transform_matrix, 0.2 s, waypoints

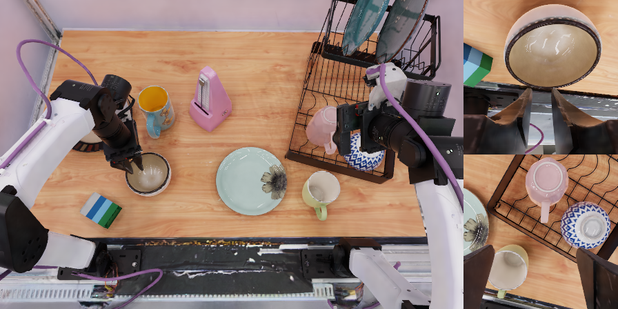R 260 -293 237, 67 16 -73, 25 -97 2, 85. L 225 212 119, -1 -8 -100, 29 -95 7, 21. Camera -28 -12 819, 37 -2 -93, -1 -100 2
right matrix: 0.700 0.252 0.668 0.260 0.196 -0.967 0.160 -0.293 0.686 0.019 -0.727 0.237; gripper: 0.085
left matrix: 0.956 0.292 -0.014 0.225 0.290 -0.954 -0.081 0.212 -0.037 0.074 -0.997 0.119; gripper: 0.021

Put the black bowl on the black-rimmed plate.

right matrix: 0.701 0.253 0.667 0.260 0.197 -0.967 0.160 -0.293 0.686 0.019 -0.727 0.237; gripper: 0.086
left matrix: 0.964 0.266 0.010 0.216 0.266 -0.960 -0.088 0.245 -0.014 0.088 -0.996 0.096; gripper: 0.020
